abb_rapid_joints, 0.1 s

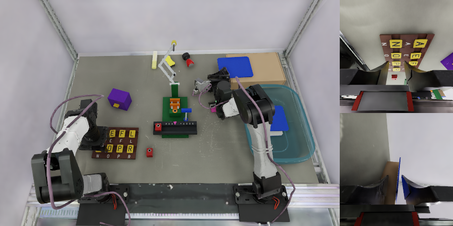R joints 16 137 64 67 13 -89, 571 -214 55, 99 5 -12, 12 1 99, 44. L joints 7 74 44 -57 -8 -82, 194 317 56, 1 13 -99, 100 -2 1, 49. Camera -167 8 959, 49 4 -87, 1 -100 -4
T_ROB_R: MoveAbsJ [16.2,137.0,64.4,66.8,13.2,-89.4], vmax, fine, tool0;
T_ROB_R: g_MoveTo 44.0;
T_ROB_L: MoveAbsJ [6.6,73.9,43.6,-57.5,-7.7,-81.8], vmax, fine, tool0;
T_ROB_L: g_MoveTo 48.5;

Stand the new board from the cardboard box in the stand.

T_ROB_R: MoveAbsJ [16.2,136.5,64.5,67.1,13.4,-89.0], vmax, fine, tool0;
T_ROB_R: g_MoveTo 44.9;
T_ROB_L: g_MoveTo 47.9;
